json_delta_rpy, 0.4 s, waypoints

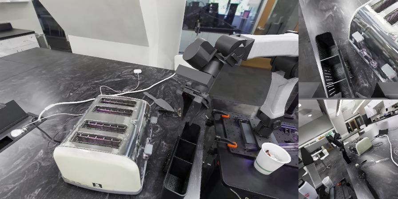R 369 251 168, 29 60 -75, 89 -45 -2, 27. Camera 393 621 496, 23 -78 -59, -95 -30 3

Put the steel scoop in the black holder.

{"arm": {"position": {"x": 60.0, "y": -108.4, "z": -42.3}, "rotation": {"roll": -10.4, "pitch": 9.1, "yaw": -35.5}}}
